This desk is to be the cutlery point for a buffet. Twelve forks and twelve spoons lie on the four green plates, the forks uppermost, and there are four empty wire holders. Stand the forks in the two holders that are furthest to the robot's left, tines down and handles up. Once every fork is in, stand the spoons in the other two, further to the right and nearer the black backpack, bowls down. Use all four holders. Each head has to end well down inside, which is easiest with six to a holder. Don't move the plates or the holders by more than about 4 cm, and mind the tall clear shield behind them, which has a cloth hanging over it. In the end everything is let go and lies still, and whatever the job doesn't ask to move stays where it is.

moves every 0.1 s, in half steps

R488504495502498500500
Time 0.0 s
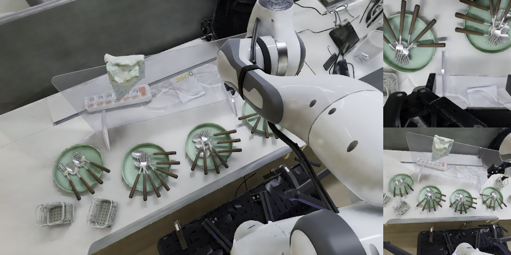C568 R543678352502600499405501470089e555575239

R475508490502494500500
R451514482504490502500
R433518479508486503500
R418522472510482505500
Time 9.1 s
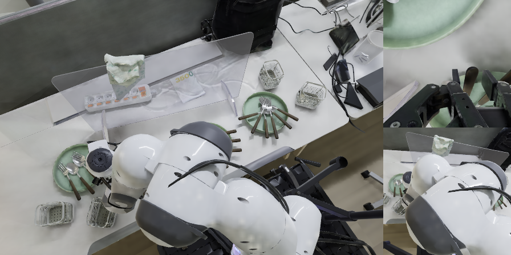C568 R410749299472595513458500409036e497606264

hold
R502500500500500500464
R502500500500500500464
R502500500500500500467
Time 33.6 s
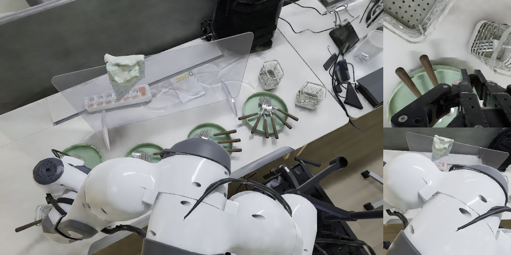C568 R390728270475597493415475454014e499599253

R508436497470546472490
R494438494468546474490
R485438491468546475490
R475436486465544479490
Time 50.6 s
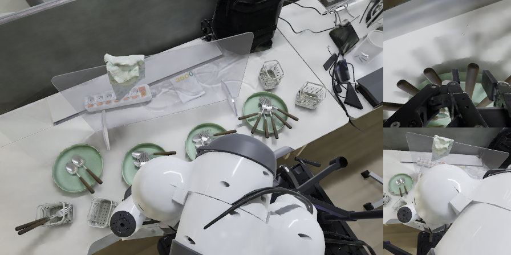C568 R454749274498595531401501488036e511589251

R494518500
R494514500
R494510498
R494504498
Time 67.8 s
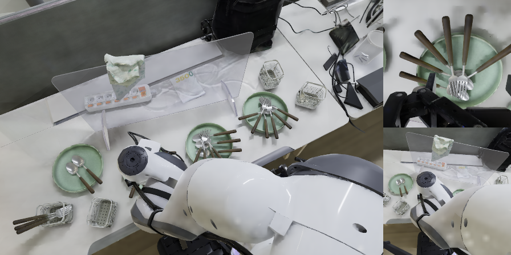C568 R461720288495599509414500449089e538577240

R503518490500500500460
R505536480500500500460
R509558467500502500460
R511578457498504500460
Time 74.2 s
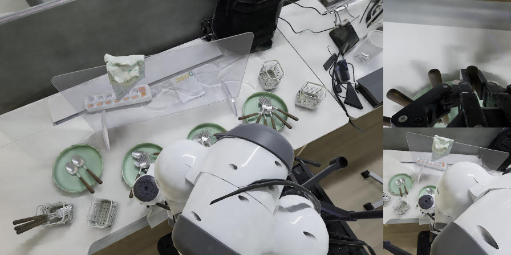C568 R465750277495599509413500450014e515588256

R500468500
R500456500
R496438500498502496490
R494424498496504496490
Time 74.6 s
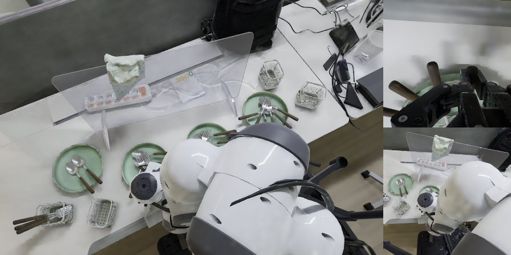C568 R463745277495600508413499451014e521585254

R479416492489510491490
R467414489483516489490
R449422484475524486490
R429430481469528488490
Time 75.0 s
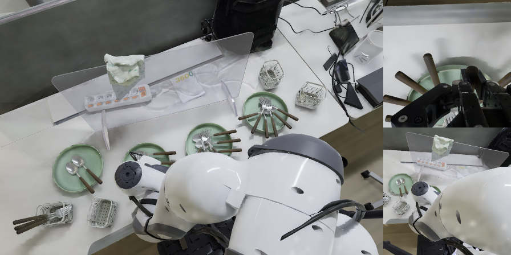C568 R460733275501600500408501461014e529580248

R413440479463532487490
R405448479459534489490
R399454478457534491490
R394460476454534493490
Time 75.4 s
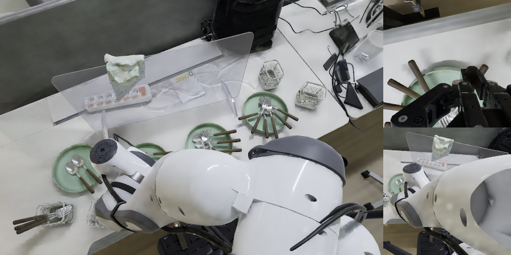C568 R450723273505598483403501477014e528581248

R392464476452534492490
R390466476450536494490
R389464478450538494490
R387464477450538496490
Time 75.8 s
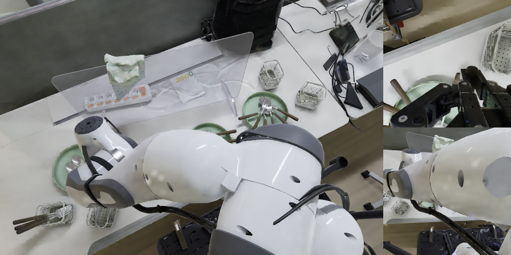C568 R438715270502592462400499493014e524583254

R387462477452538498490
R387460477452538498490
R389458478452538500490
R389456478452538500490
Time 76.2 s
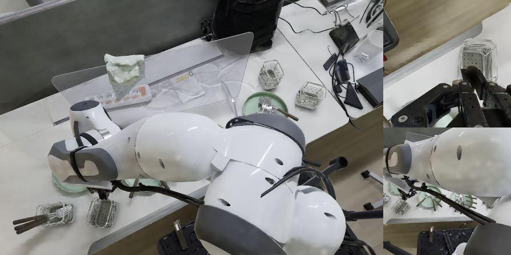C568 R425708267492583444401498511014e521587260

R391454480452538502490
R391454482452536504490
R391454484453536507490
R391454484453536508490
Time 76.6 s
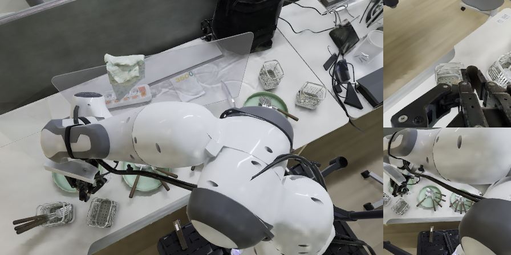C568 R412700265478569432404497528014e518590265

R393454486451536510490
R393454488451536510490
R394454492451536512490
R392454494451536516490
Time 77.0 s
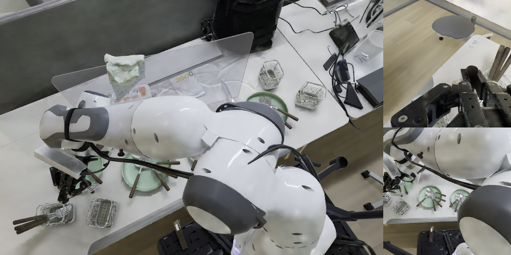C568 R399692262460552424411497545014e517593269

R392456496452536518490
R392462498456534521490
R416480502469526516490
R422488500473522516490
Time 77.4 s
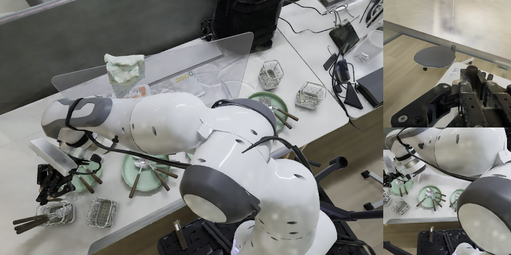C568 R388685261445534423418499558014e515596272

R426492498475520514490
R426492498477520514490
R434498499481516513490
R442504500485514509490
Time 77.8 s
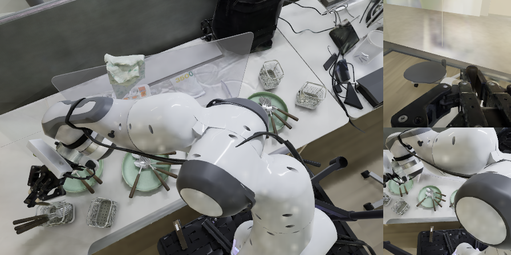C568 R382683259439524425423499563014e514598274

R448508500487510507490
R452508498490510505490
R454510499490508505490
R458512499492508503490
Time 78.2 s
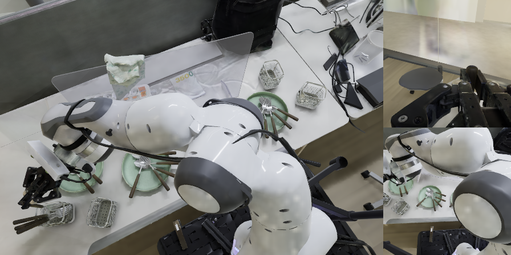C568 R378682258436520426424499566014e513600276

R460514497492506501490
R460516495494506502490
R462516495494506502490
R464516497494506500490
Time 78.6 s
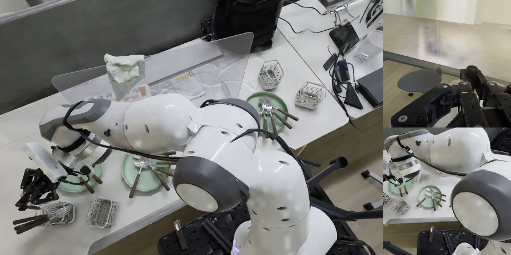C568 R376683257435519426425499566014e512601276

R468514500494506500490
R472514504494506500490
R474514504494506500490
R473514506494504500490
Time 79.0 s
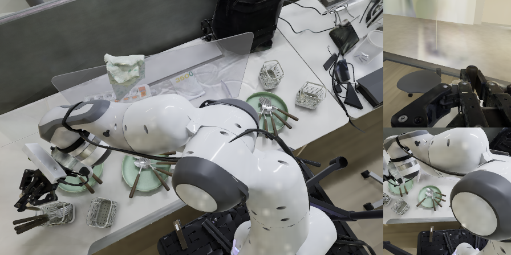C568 R375683256435518427425499566014e511602276

R474514504496504500490
R478512504
R482510503
R490504501
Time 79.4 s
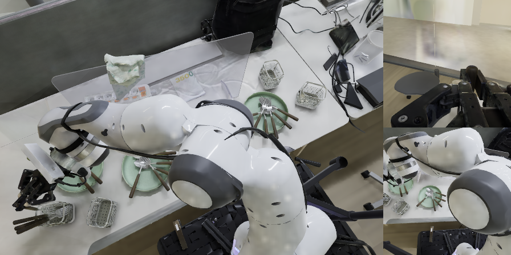C568 R372685257433517427426500568014e510604277

R496500502
hold
R504496500
R504496498
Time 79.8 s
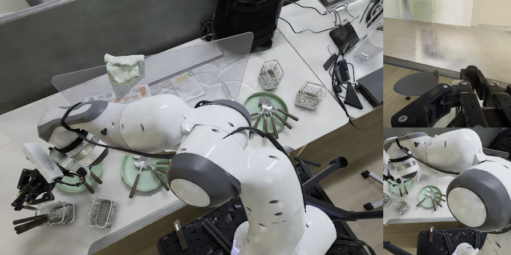C568 R372685257433517427426500568014e509605278

R504498498
R506498498
R506498498
R506498498
R506498498
R506498498
R506498498
R506498498
R506500498
R506502496
R506502498
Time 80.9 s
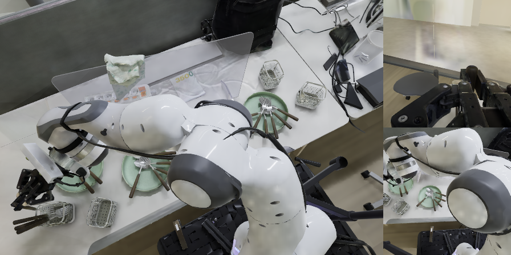C568 R372684257433517427426500568014e509604278

R504502500
hold
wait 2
R502516502
R502532500
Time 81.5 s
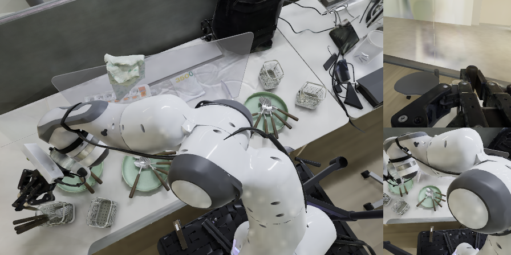C568 R373685257433518427426500568014e509604278

R502554500
R498570500
R494580500
R488580499
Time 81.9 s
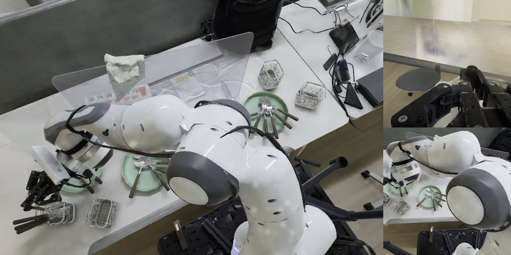C568 R375692257433519428427503568014e509606279

R486570497500498506490
R482560499499498508490
R480550500501498508490
R482556501504498506490
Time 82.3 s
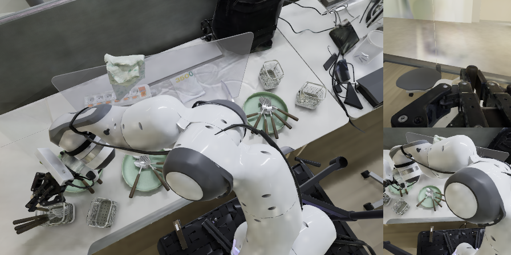C568 R375696257433518428427504568014e507609281

R484562499504498506490
R486564499504498506490
R488570499504498506490
R490576499504498504490
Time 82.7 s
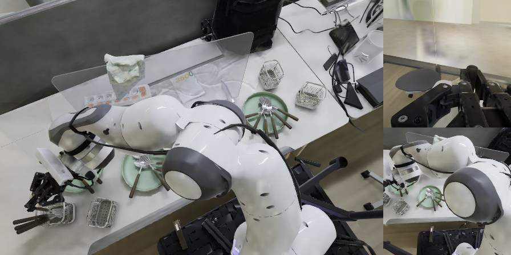C568 R374696257433517427427503568015e507610281

R492582499506498504490
R492582499506498504490
R494580500506498504490
R492568499506498504490
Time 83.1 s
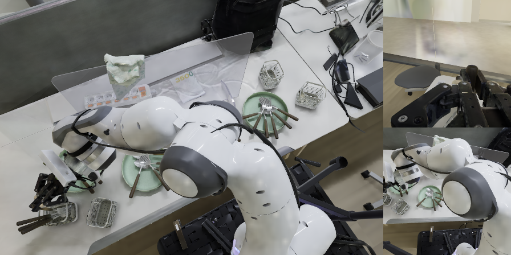C568 R374702257433518428427503568014e505612282

R488542497504498506490
R484524499504498506490
R482514501504498506490
R484512501504498506490
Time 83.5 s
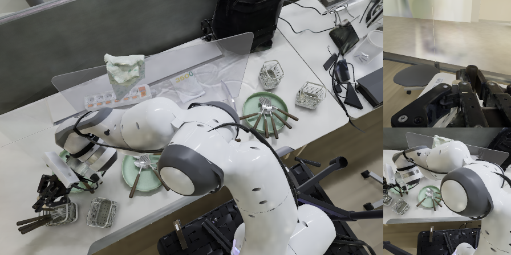C568 R374705257433517428427502568014e504615283

R488512499
R494510500
R498506500
hold
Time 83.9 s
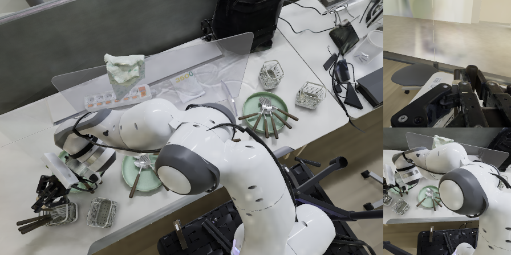C568 R372707257433517428427500568014e503617284

hold
R502496500
R504496498
R504496498
R504496498
R504496498
R504496498
R504496498
R504496498
R504496498
R504496498
R504496498
R504496498
R504496498
R504498498
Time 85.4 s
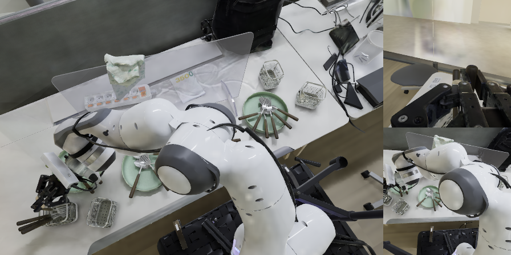C568 R372707257433517428427499568014e503617284

R504500498
hold
hold
hold
